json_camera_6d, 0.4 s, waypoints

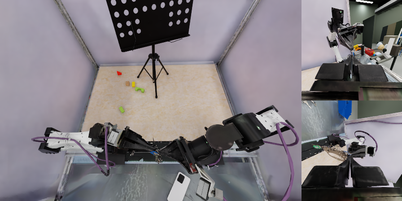R 44 178 408, -82 53 21, -50 -47 -73, 2. L 2 175 440, 81 6 -58, -34 86 -38, 2. Camera 860, -4 -48 -87
{"right": {"position": [0.044, 0.178, 0.408], "rotation": [0.289, 0.702, -0.651, -0.497, -0.471, -0.729], "gripper": 0.002}, "left": {"position": [0.002, 0.175, 0.440], "rotation": [-0.477, -0.503, -0.721, -0.337, 0.862, -0.378], "gripper": 0.002}}

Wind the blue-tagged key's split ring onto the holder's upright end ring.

{"right": {"position": [0.045, 0.164, 0.414], "rotation": [0.125, 0.806, -0.578, -0.508, -0.448, -0.735], "gripper": 0.000}, "left": {"position": [0.003, 0.164, 0.447], "rotation": [-0.478, -0.463, -0.747, -0.222, 0.886, -0.407], "gripper": 0.000}}
